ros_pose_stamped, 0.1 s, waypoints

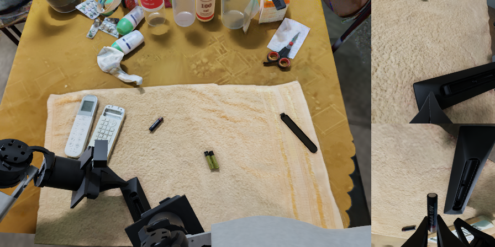R 347 105 88, 29 17 -94, -52 85 0, 10. L 403 204 41, -5 -75 -66, -93 -21 31, 0. Camera 338 41 584, 35 6 -93, 5 -100 -5
right_pose: {position: {x: 0.3467, y: 0.1050, z: 0.0881}, orientation: {x: -0.266, y: 0.949, z: 0.045, w: 0.163}}
right_gripper: {position: 0.0097}
left_pose: {position: {x: 0.4030, y: 0.2039, z: 0.0406}, orientation: {x: 0.746, y: -0.522, z: 0.213, w: 0.354}}
left_gripper: {position: 0.0000}

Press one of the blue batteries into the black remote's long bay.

right_pose: {position: {x: 0.3265, y: 0.1447, z: 0.0665}, orientation: {x: -0.266, y: 0.948, z: 0.052, w: 0.167}}
right_gripper: {position: 0.0057}
left_pose: {position: {x: 0.4060, y: 0.2014, z: 0.0231}, orientation: {x: 0.746, y: -0.519, z: 0.213, w: 0.359}}
